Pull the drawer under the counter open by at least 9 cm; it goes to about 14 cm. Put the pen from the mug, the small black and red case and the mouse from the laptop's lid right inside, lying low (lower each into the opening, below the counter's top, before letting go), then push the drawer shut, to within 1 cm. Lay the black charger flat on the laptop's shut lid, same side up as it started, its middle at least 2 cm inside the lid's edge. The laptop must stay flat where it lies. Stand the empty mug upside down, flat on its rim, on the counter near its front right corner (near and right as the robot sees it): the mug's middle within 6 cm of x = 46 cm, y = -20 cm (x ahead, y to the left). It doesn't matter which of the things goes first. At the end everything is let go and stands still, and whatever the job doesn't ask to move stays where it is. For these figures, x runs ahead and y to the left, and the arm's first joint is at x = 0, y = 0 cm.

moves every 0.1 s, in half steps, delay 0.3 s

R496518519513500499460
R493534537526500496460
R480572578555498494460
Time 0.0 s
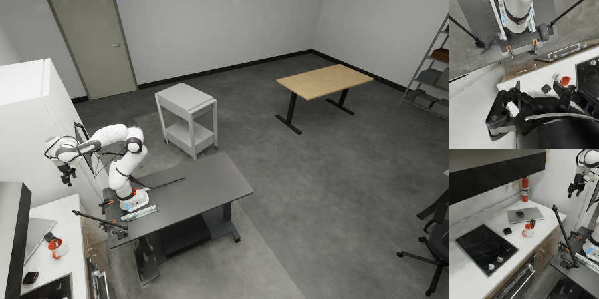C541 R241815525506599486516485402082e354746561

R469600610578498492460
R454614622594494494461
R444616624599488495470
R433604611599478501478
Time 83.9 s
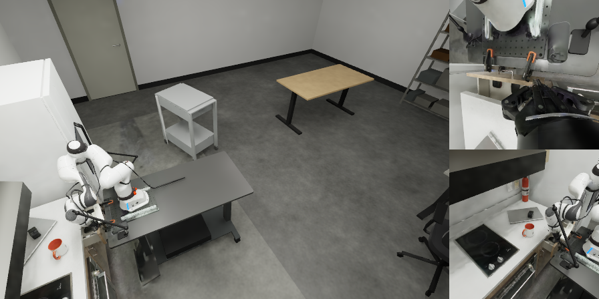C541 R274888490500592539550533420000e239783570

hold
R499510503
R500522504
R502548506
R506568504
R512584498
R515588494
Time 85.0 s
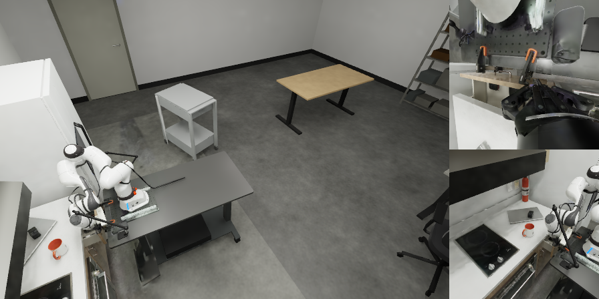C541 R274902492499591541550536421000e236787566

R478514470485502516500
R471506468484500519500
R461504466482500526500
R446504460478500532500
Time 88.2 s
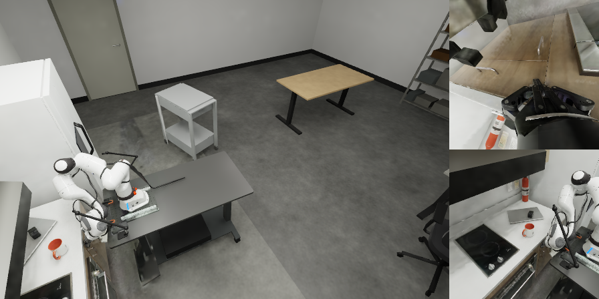C541 R242920474435576509523530407000e232792542

R494496496
R494496496
R494496496
R494496496
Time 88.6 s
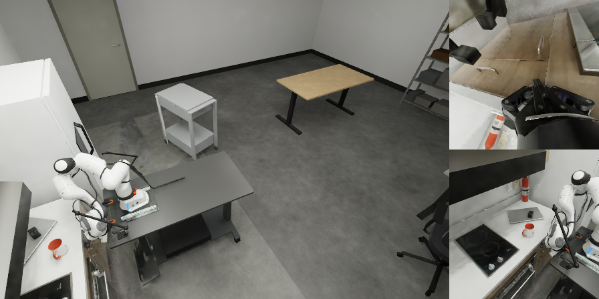C541 R242921473435576508523530408000e232792542

R494494496
R495494498
R495494498
R493494498
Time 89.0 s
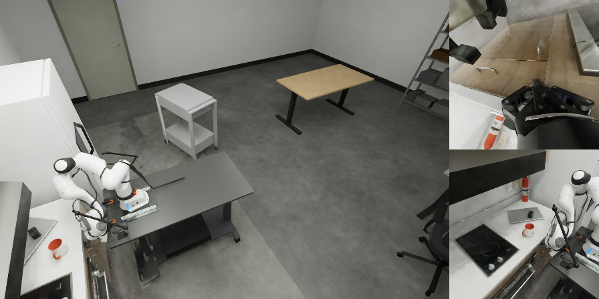C541 R242921473435576508524530408000e232791542

R506488504502500495500
R519482510508500488500
R545460522516500470500
R569438534523502453500
R568400538528502434500
R561368541529500425500
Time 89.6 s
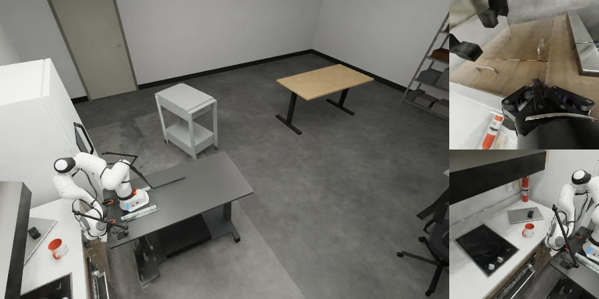C541 R242920473436576508525531408000e232791542

R547354529530492422500
R541356517531486424500
R537392479532464437540
R533422447534444449540
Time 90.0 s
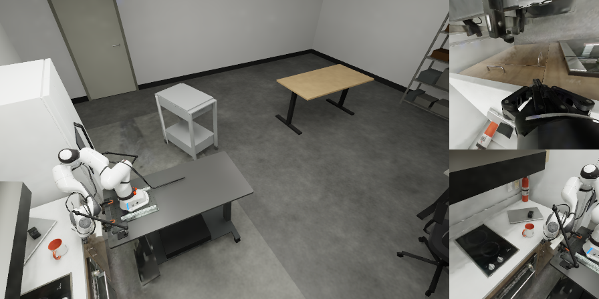C541 R248905474462590520536535413000e236782554

R539462423537428458540
R547490409543420462535
R553510403545418461527
R551524404548420458519
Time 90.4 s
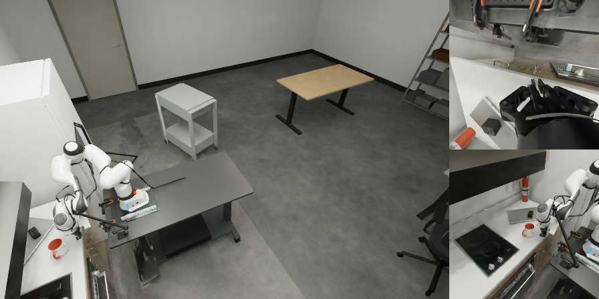C541 R248888469484595528561532428014e239777558

R544528406551422455511
R536526409552424452500
R512504414554430452500
R491480420556436451500
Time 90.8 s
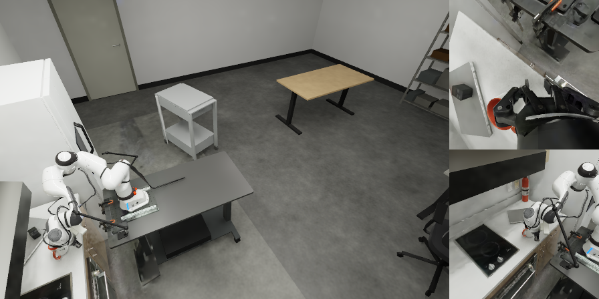C541 R251886451480591536589532468044e237780534

R460462428552448452500
R436452434548458456500
R428478446536476465500
R427506455527492475500
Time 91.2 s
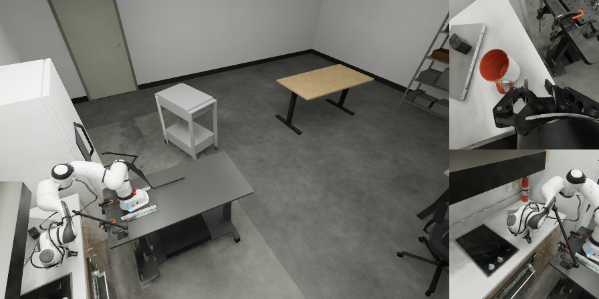C541 R250886436477586546597522507046e240786513

R446528476521500481500
R464540490520502484500
R492540507518504487500
R509536518517504489500
